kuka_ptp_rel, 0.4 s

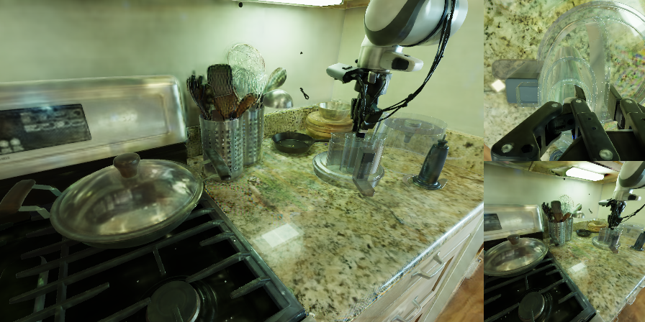R joints -7 15 0 -119 4 135 113, 583 -57 134, 2 4 -100, 84 -53 -1, 27. Camera 199 506 366, 78 -42 -45, -48 -88 -1

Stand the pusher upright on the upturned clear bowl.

PTP_REL {A1 -0.08, A2 -3.85, A3 -0.01, A4 1.83, A5 -0.28, A6 -5.73, A7 0.37}
GRIP(0.0)
